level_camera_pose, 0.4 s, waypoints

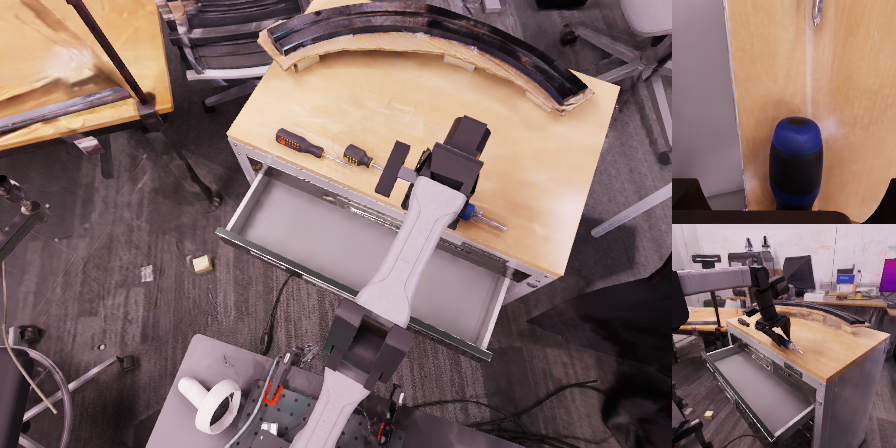R 210 742 306, 12 96 26, 41 -29 86, 46. Camera 770, -2 94 35, 100 2 0
R552686327512596526541471586046

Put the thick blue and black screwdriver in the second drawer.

R553687328514595527543470585046
